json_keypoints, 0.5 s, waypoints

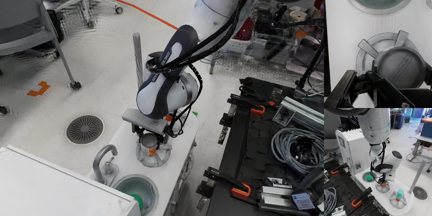R 588 0 62, 0 27 -96, 100 1 0, 65. Camera 345 430 813, 27 -60 -75, -91 -41 0
{"arm": {"points": [587.5, -32.0, 177.4, 545.2, 0.2, 61.6, 630.5, 0.7, 62.0]}}

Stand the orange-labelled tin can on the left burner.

{"arm": {"points": [577.9, -37.3, 183.7, 555.4, -5.2, 68.0, 601.1, -6.2, 67.9]}}
